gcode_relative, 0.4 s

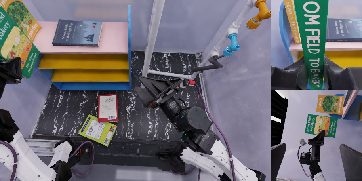R 192 -60 496, 77 61 20, 14 14 -98, 96. L 251 375 523, 99 5 11, 5 -100 -1, 23. Camera -28 -41 903, 44 0 -90, 4 -100 2

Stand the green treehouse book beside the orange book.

T1 G91 G1 X0.0 Y0.0 Z0.0 A0.0 B0.0 C0.0 S95.4
T2 G91 G1 X46.3 Y7.7 Z5.1 A0.4 B-0.5 C1.1 S0.0
